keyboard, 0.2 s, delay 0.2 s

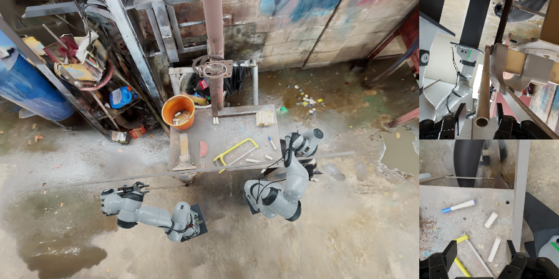R 502 1599 403, -20 98 1, 10 3 -100, 70. L -585 1733 116, 98 9 17, -18 24 95, 45. Camera 1889, -5 96 28, 100 6 0

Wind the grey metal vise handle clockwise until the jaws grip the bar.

R> x1
